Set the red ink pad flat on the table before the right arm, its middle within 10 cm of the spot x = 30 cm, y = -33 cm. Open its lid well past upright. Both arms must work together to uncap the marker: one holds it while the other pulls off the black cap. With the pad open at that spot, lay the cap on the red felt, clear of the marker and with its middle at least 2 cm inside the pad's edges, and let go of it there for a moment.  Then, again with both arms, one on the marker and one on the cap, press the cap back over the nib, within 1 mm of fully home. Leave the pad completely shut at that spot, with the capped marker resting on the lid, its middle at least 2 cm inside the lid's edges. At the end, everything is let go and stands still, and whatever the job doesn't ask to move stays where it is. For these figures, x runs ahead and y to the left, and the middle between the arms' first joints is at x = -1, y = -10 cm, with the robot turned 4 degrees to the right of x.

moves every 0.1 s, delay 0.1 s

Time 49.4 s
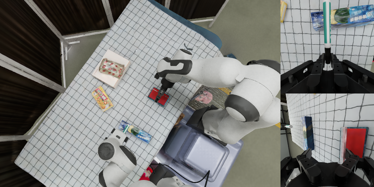C580 R528796292463570440535571561085e595654278 L469790225500600500585500448014e535650167

R486489474505501495500
R484494471508501493500
R483501470509501492500
R483506470510501492500
R484511471511501492500
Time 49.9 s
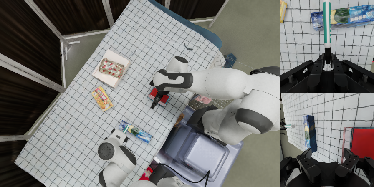C580 R523793283466576445539564566085e599652270 L469790225500600500585500448014e535650167

R485515473511501492500
R485519475511501491500
R485523476512501490500
R487523482509502492500
R490522487506501493500
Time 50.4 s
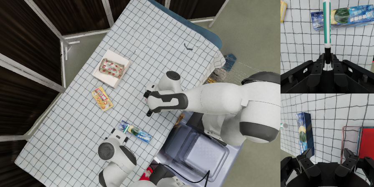C580 R518797273474588460544548576085e597652265 L469790225500600500585500448014e535650167

R493517493502501495500
R494513498500501496500
R493509500
R492508500
R492507500
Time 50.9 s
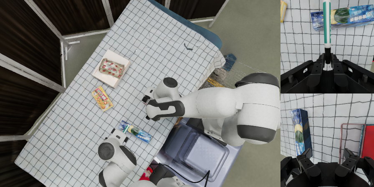C580 R518800270476590464546543578085e594652264 L469790225500600500585500448014e535650167

R492507500
R493507500
R495506500
R497505501
R499502502
